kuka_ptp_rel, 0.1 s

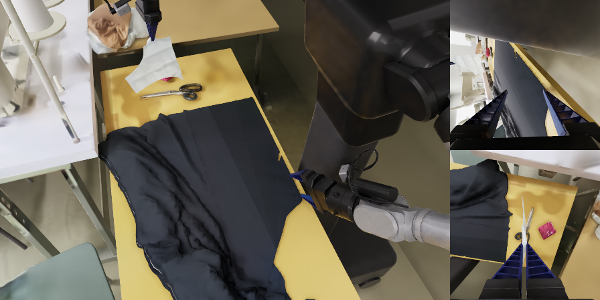R joints 73 -139 -57 -62 -129 65 -111, 429 -488 271, 14 3 -99, 21 -98 0, 9. L joints 12 58 -60 -114 -13 -4 152, 98 59 46, 26 -78 -57, -36 46 -81, 80. Camera 463 556 904, -17 -62 -77, -96 27 0

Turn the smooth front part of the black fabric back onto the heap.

R: GRIP(0.0)
L: GRIP(81.3)
